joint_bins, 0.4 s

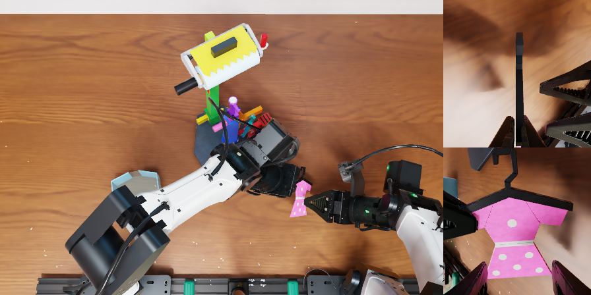R joints -15 70 26 -42 -51 -15, 189 -170 85, 25 73 -64, 12 -68 -73, 44. L joints -49 103 65 -24 28 -38, 220 -117 104, -6 -62 -78, -30 -74 61, 4. Camera 29 36 909, 33 0 -94, 0 -100 0

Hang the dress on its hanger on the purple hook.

136 108 146 119 125 114 122 131 121 125 128 125 133 0
